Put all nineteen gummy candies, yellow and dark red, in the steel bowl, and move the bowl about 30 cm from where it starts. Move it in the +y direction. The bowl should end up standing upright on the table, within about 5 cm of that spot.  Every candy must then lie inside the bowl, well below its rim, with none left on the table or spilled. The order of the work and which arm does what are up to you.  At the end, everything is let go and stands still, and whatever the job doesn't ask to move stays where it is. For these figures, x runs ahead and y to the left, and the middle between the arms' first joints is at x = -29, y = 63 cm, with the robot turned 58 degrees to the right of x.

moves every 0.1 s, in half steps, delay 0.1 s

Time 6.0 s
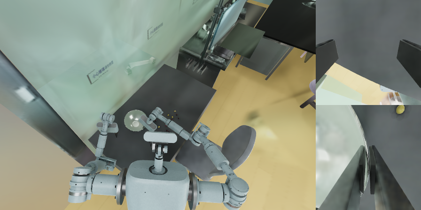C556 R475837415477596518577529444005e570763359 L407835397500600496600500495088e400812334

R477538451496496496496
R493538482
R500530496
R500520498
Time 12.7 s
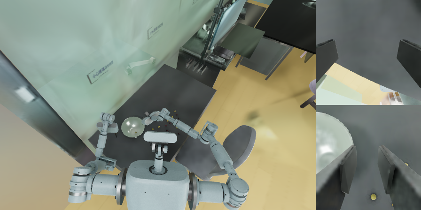C556 R477829440461579547576499565030e586762363 L407835397500600496600500495088e400812334

R587548585504528504500
R575564572504520502500
R558576557502514502500
R534564530500508500500
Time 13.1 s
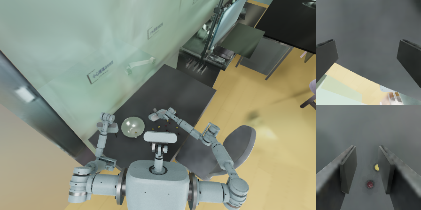C556 R497841460468575558587499549030e590767362 L407835397500600496600500495088e400812334

R510546507
R500522500
R500506500
hold
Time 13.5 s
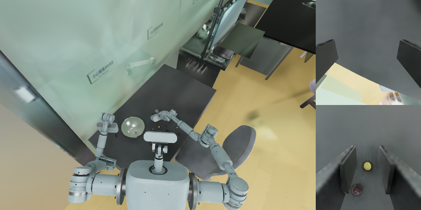C556 R500850463470575558588499547030e588770360 L407835397500600496600500495088e400812334

hold
hold
R500518498
R498538498
R498538498
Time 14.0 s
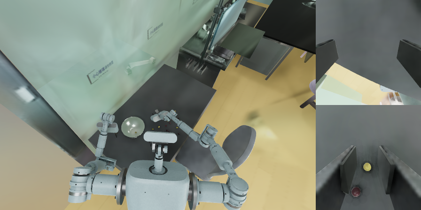C556 R500851463469575559588499547030e587770360 L407835397500600496600500495088e400812334

R498526498
R500512498500500500470
R500504498500500500470
R500482500500500500487
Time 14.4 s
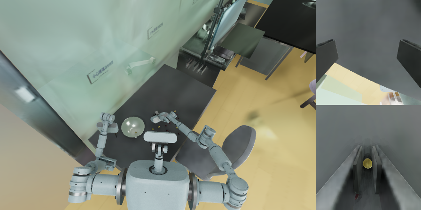C556 R500857463470575558588499547010e585771359 L407835397500600496600500495088e400812334

R500464498500500500494
R487428483500494500494
R476398469498490500494
R455402445498484498494
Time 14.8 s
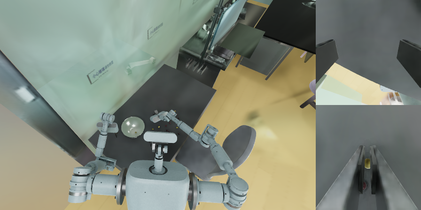C556 R498846459468576556587500549007e589769360 L407835397500600496600500495088e400812334

R439422422498478496494
R424444404496474496494
R420464399496472496494
R416476397496472496494
